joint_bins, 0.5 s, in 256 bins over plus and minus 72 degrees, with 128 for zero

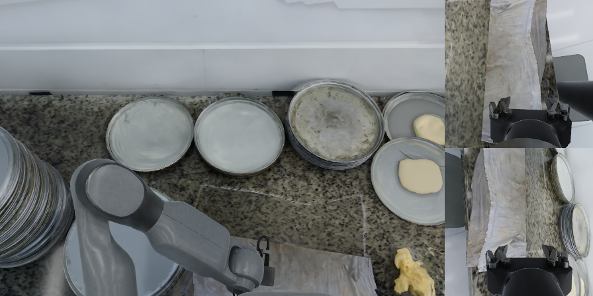R joints 7 -61 -99 131 -29 21 5, 162 -400 143, 71 18 -68, 70 -10 71, 76. L joints -59 -85 95 -129 -114 40 -17, 208 -46 167, 3 -17 -98, -99 12 -5, 77. Camera 72 34 1268, 46 0 -89, 1 -100 0

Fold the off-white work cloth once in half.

125 125 136 132 134 130 124 254 119 128 127 129 127 127 136 254
